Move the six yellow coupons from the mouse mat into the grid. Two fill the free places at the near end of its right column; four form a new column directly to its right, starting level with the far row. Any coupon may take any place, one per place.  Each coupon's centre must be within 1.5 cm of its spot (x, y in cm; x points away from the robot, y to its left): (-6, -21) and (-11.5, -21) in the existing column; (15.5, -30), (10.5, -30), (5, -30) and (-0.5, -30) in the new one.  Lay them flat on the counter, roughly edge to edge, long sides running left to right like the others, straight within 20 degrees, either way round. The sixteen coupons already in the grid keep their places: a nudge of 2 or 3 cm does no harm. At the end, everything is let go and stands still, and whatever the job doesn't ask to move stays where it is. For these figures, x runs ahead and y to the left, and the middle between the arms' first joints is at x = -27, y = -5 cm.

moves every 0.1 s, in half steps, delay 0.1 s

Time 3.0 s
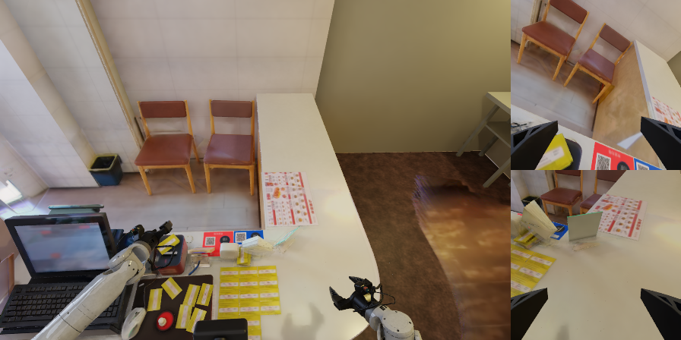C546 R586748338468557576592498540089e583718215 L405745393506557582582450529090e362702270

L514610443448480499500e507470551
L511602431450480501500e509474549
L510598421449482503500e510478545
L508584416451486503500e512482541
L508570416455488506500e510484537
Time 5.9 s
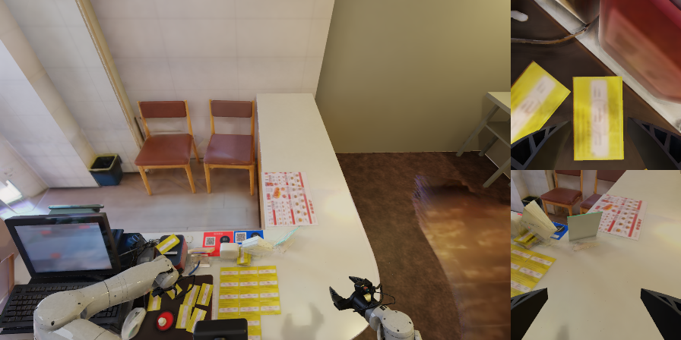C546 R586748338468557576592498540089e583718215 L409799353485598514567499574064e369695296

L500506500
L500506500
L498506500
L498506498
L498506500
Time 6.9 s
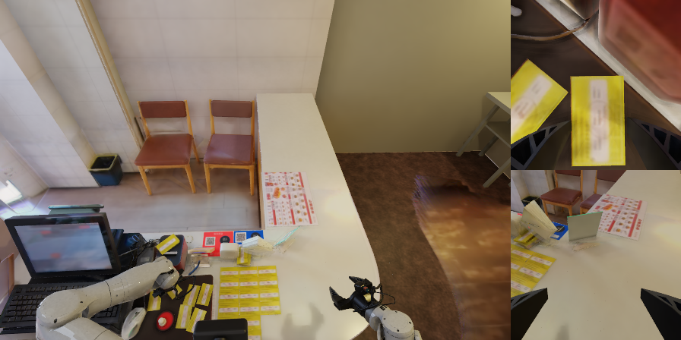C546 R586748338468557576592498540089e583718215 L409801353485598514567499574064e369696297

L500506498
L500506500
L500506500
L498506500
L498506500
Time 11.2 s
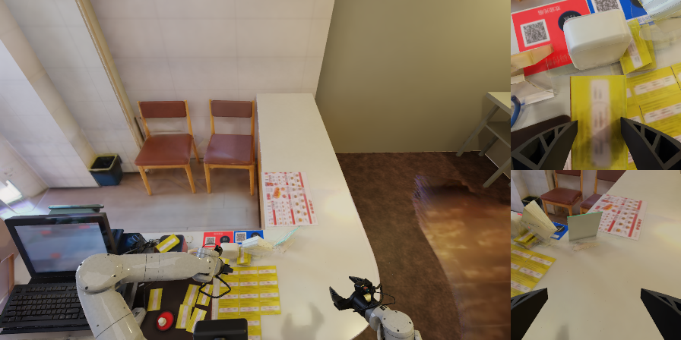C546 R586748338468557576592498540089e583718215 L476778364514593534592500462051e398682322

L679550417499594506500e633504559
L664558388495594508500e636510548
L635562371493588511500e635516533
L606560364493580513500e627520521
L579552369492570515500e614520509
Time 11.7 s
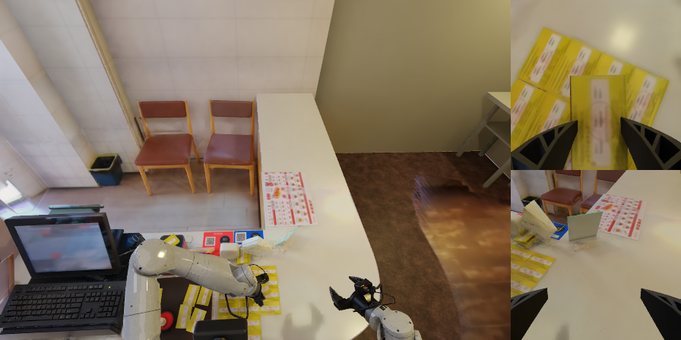C546 R586748338468557576592498540089e583718215 L514791337527596513535502406051e428684333

L554544385493558513500e594518501
L535532413495542510500e571516497
L517520447497524508500e543510496
L508510477498510502500e518506498
L505502492
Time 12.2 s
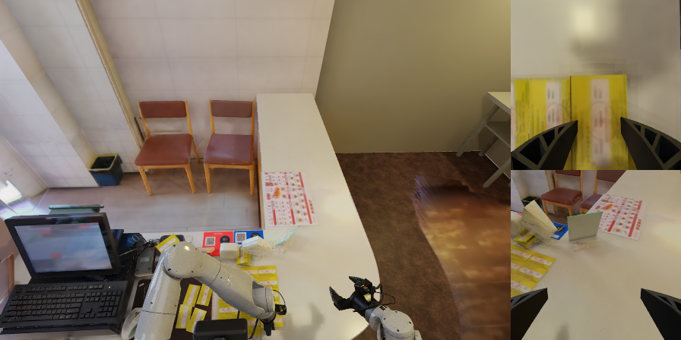C546 R586748338468557576592498540089e583718215 L522798319521598501504500400051e445687334

hold
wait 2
L500514498
L500526498
L498522496e525490492
L500512496e525480488
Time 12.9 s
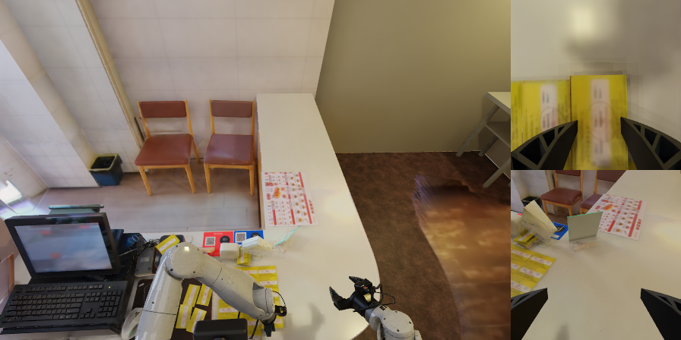C546 R586748338468557576592498540089e583718215 L522801318522598500504499400051e447688334

L497508506
L500506504502500502514
L500502500500500500507
hold
hold
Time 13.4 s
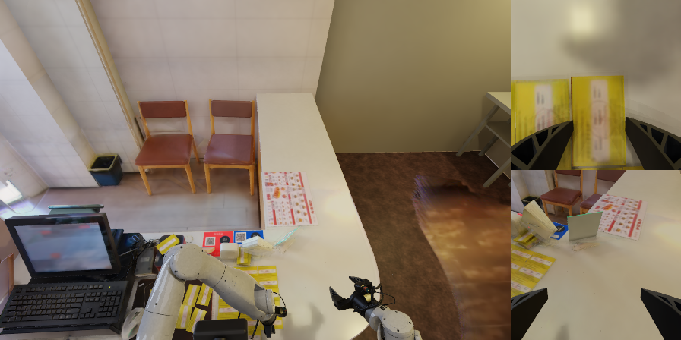C546 R586748338468557576592498540089e583718215 L522802319521598501504500400058e449686333

hold
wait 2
L500486498
L500472500
L472450501500500500460e471448489
L441436502502500500460e441432486
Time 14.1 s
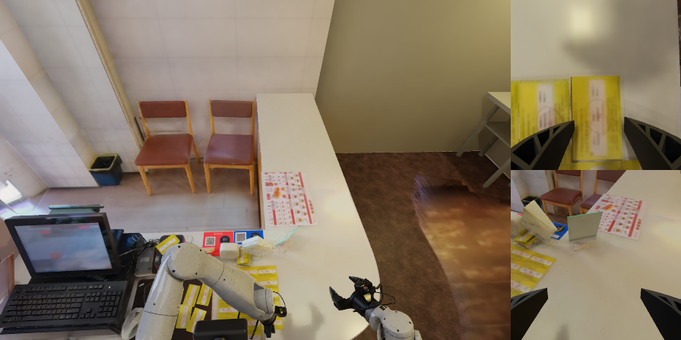C546 R586748338468557576592498540089e583718215 L520797318521598499503499400044e447683332

L457456508504500500475
L487482507502498500494
hold
hold
hold
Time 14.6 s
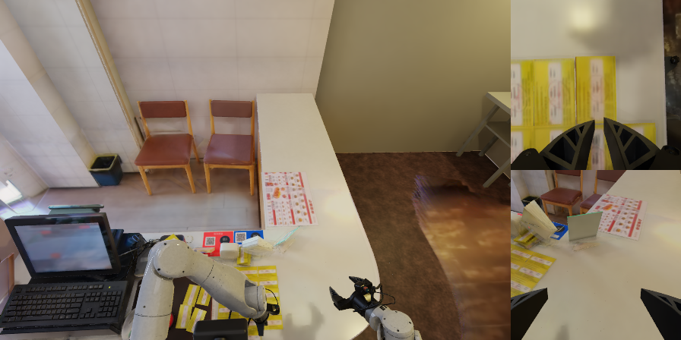C546 R586748338468557576592498540089e583718215 L514792318521598501504500400019e441676331

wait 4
L493502507e496498500
L473508526502492504500e488494499
L445512551503482506500e476486496
L417514572503472508500e463476492
L389514588505464511500e451470487
L366512597505456511500e441466482
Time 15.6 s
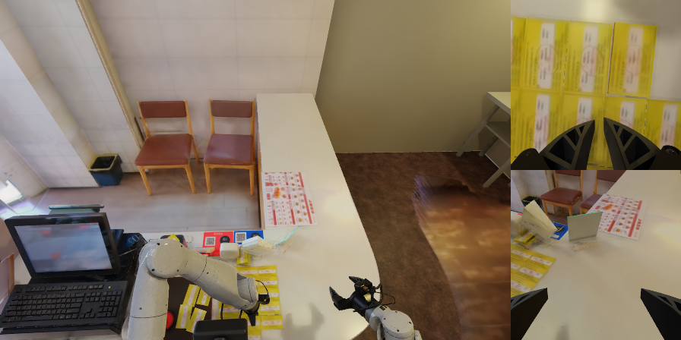C546 R586748338468557576592498540089e583718215 L498795332514599506522503402019e433671329

L344508597505450509500e432464475
L326500593507444509500e425462468
L313494578507438507500e421462462
L309490564508436503500e418464454
L309488541506434501500e417468448
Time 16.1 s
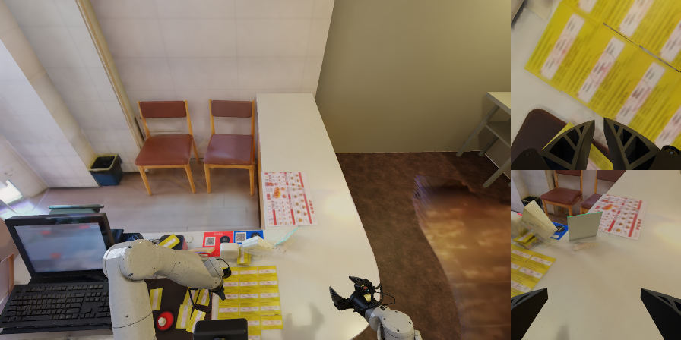C546 R586748338468557576592498540089e583718215 L454795353502599516567510426019e415663321

L317488520506432497500e419474444
L329490499507434495500e422480440
L345496481505438492500e426488438
L367502467505440490500e432494439
L388506457503444490500e439500442
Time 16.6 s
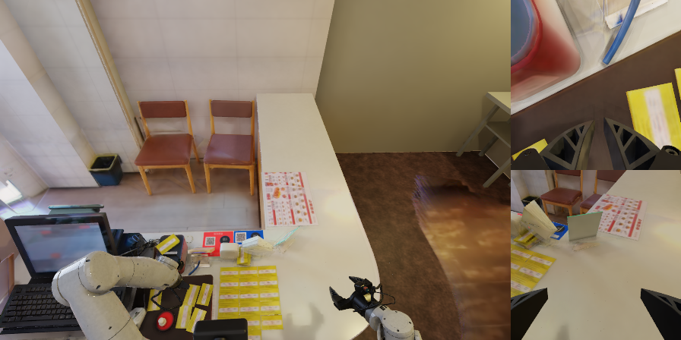C546 R586748338468557576592498540089e583718215 L412794352497598520597508476019e397659307

L410510453503452490500e447504447
L430512455503458490500e454506453
L450512457501466490500e466506462
L467510469501476492500e475506471
L482506482500486496500e485504484
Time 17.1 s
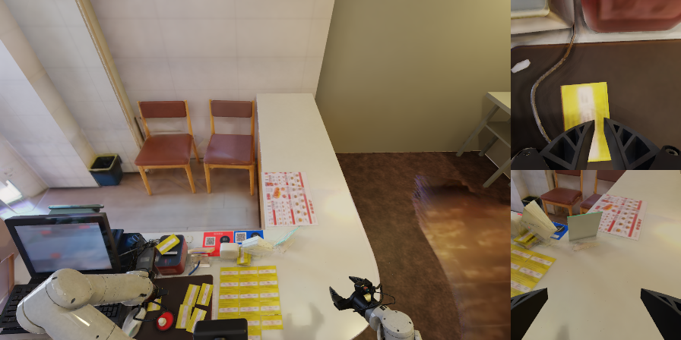C546 R586748338468557576592498540089e583718215 L395797341497598520599501510019e386660297

L495502493e495502493
hold
hold
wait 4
L500512502
L502524504
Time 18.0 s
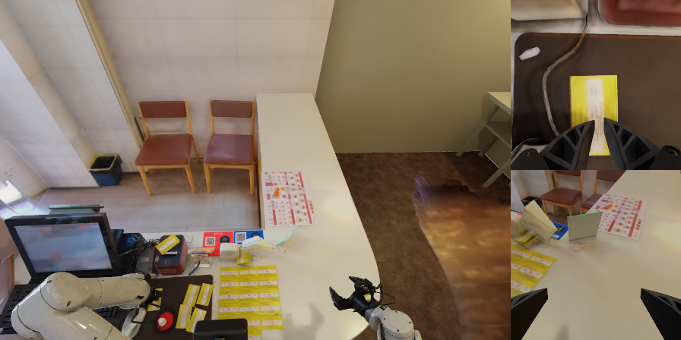C546 R586748338468557576592498540089e583718215 L394798341497598521599500513019e385661296

L502522502
L500516498
L498514500
L500514500
L500510500
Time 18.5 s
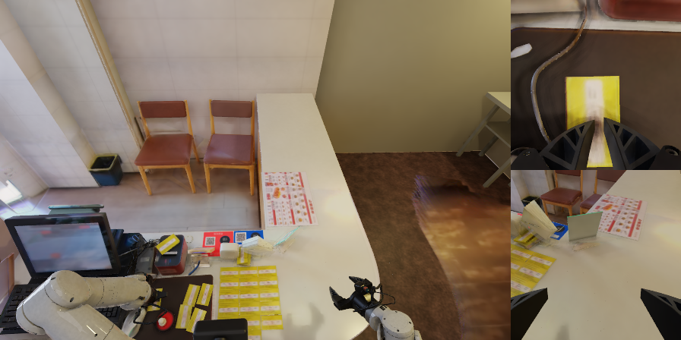C546 R586748338468557576592498540089e583718215 L394802341497598520599500513019e384664298

L510506499
L518502502
L522502498
L520502498
L518502498
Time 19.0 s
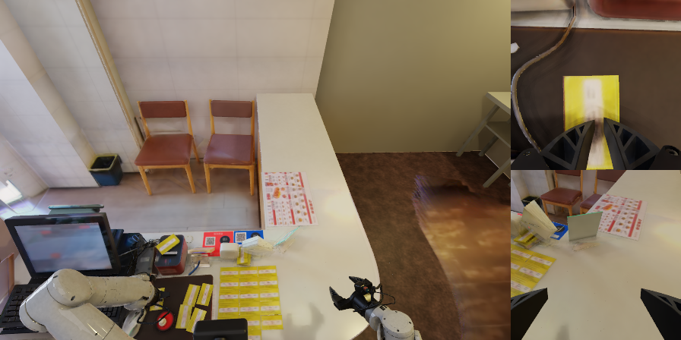C546 R586748338468557576592498540089e583718215 L398803341497598521599500513019e384665299

L518502498
L516502500
L510496499
L502488498
L490476499500500500540
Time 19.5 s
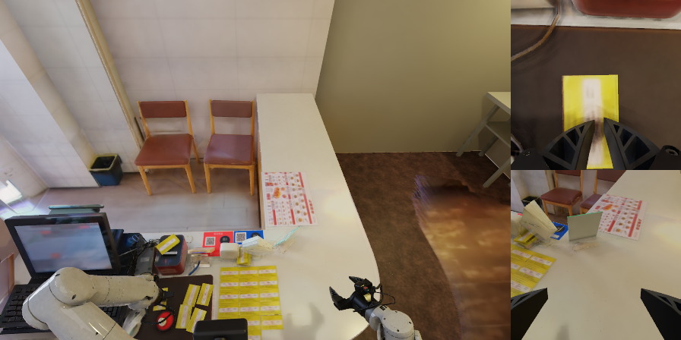C546 R586748338468557576592498540089e583718215 L401802341498598520599500513019e384664300

L482466500502500500540
L488476503502500500530
L496490504500500500511
hold
hold
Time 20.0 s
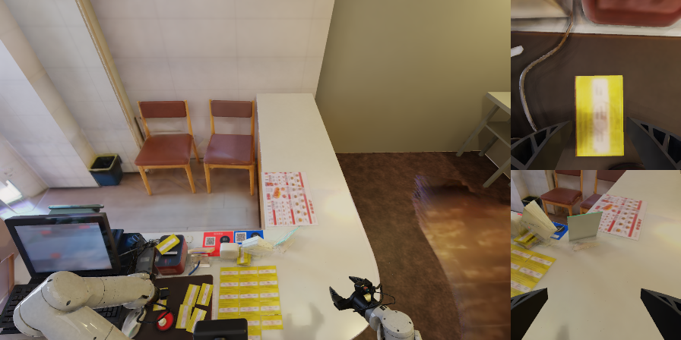C546 R586748338468557576592498540089e583718215 L399798341498598520599500513063e385661297

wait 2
L502512502
L504524502
L502520498
L500516496
L500518498
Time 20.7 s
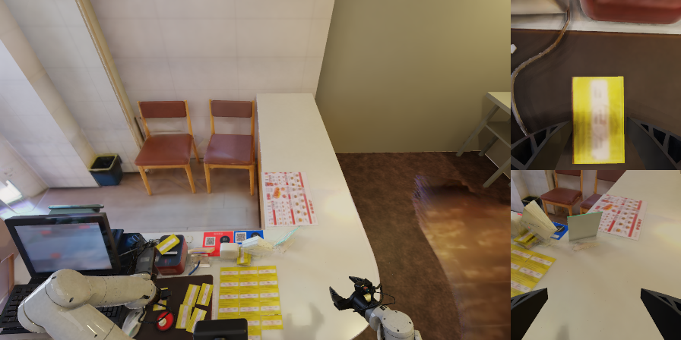C546 R586748338468557576592498540089e583718215 L399801341498598521599499513063e384663299

L500518498
L500514496
L500508498
L500504498
L500502500500500500484
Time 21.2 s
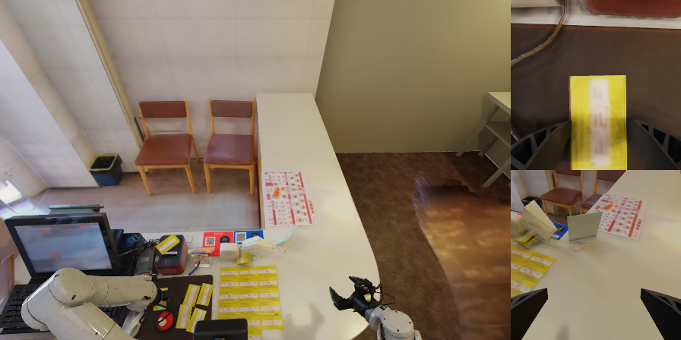C546 R586748338468557576592498540089e583718215 L399803341498598520599500513063e384665300

L500502500500500500484
L500502498500500500491
hold
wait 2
L500486498500502500506
L500472498
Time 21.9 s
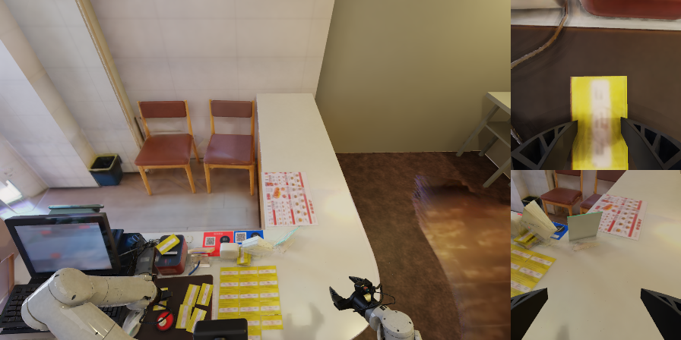C546 R586748338468557576592498540089e583718215 L399803341498598520599499513051e384664299

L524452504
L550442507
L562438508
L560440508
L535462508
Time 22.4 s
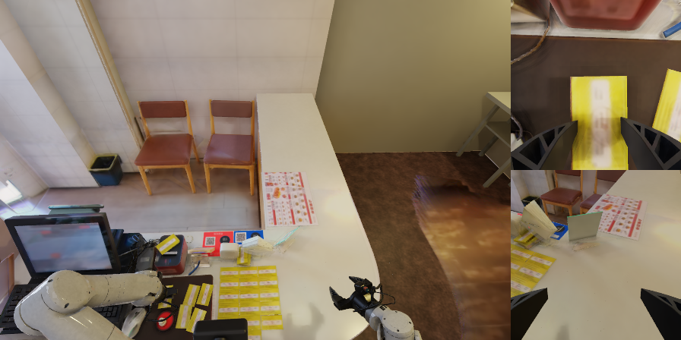C546 R586748338468557576592498540089e583718215 L410790341498598520599499513049e388657296

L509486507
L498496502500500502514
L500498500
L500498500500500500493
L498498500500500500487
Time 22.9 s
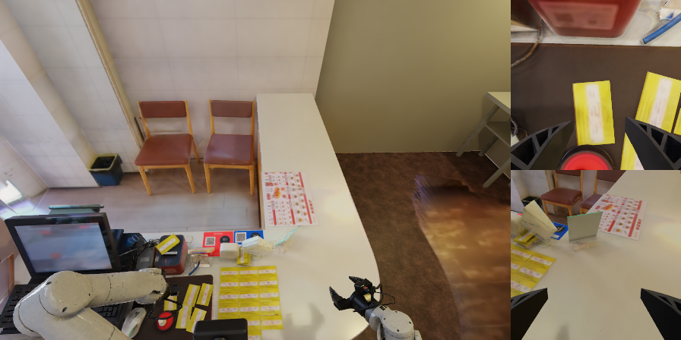C546 R586748338468557576592498540089e583718215 L412788342498598520599500513055e390655294

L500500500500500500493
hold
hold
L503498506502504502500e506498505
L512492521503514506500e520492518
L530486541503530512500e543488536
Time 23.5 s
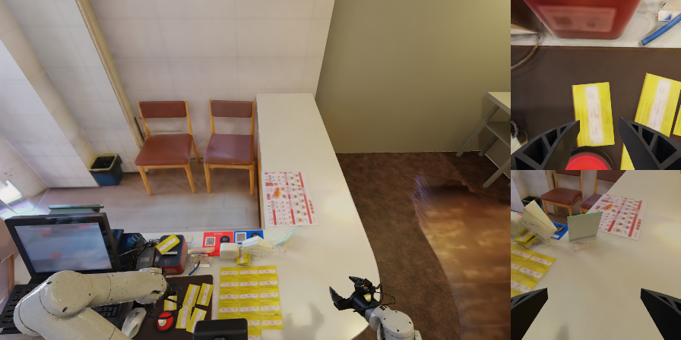C546 R586748338468557576592498540089e583718215 L413787343497598522600501509048e393654297

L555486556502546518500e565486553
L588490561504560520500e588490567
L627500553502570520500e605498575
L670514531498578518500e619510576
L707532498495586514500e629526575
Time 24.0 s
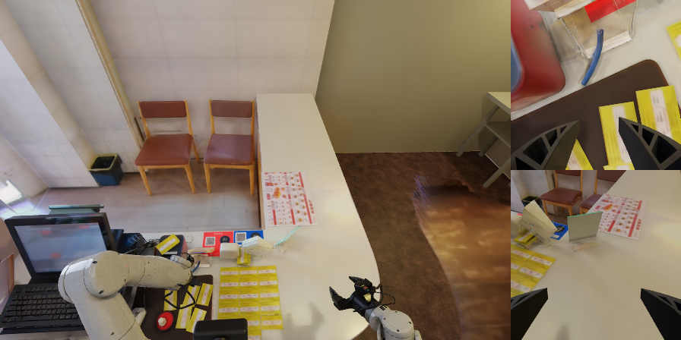C546 R586748338468557576592498540089e583718215 L440785357494596528588518456048e414654311

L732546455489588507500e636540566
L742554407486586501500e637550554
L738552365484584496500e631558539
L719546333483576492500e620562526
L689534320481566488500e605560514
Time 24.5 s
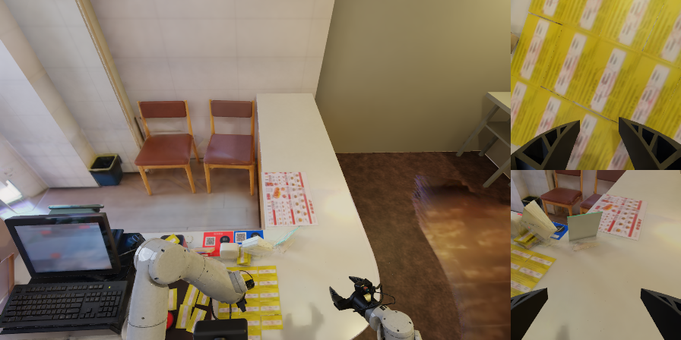C546 R586748338468557576592498540089e583718215 L499796333512598516533511406048e445664323

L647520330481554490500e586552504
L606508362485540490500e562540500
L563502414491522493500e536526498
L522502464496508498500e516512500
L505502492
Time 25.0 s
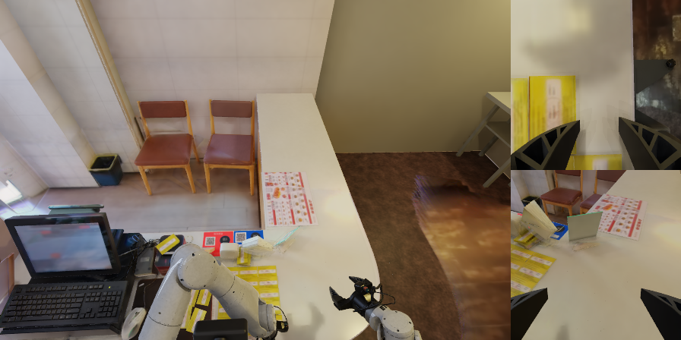C546 R586748338468557576592498540089e583718215 L522798305521598501504500400048e460672324

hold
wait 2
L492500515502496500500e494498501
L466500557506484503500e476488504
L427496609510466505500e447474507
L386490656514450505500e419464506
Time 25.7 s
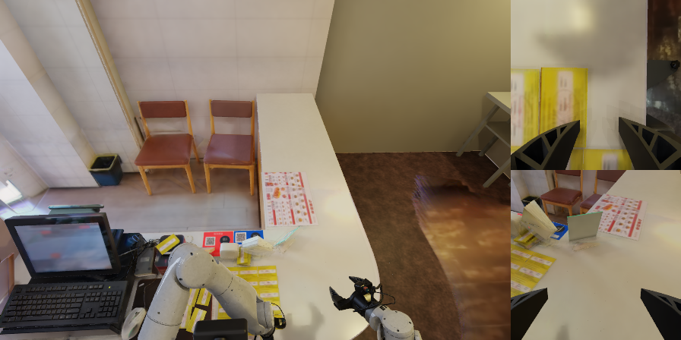C546 R586748338468557576592498540089e583718215 L518798312520598504511502401048e456671324

L344482678516436506500e395456502
L306474678516424506500e376454492
L276466655514416501500e363456478
L257466617510410497500e353460463
L252474570507408495500e350472449
